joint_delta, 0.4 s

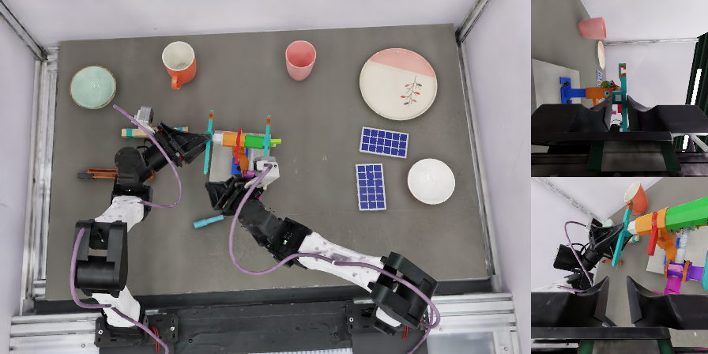R joints 58 94 59 16 27 55, 307 86 198, 82 48 -30, 15 -70 -70, 33. L joints -6 107 48 58 47 -87, 424 112 180, 60 -80 -3, 0 -4 100, 28. Camera -14 -11 1441, 26 -1 -97, -5 -100 0

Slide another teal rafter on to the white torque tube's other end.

R500500500500500500501 L491499498501490499472
